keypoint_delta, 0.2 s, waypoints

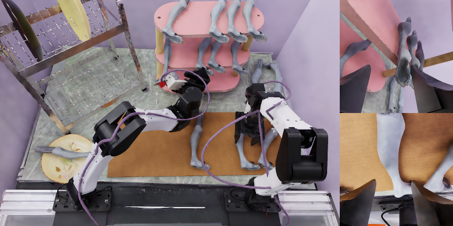R 315 877 405, 1 100 4, 99 0 -15, 58. L 126 753 633, 0 -1 100, 46 -89 -1, 67. Camera 944, 2 86 52, 100 -3 0

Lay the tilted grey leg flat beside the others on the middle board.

R500500500505500500496500502 L489496443528494494492480506
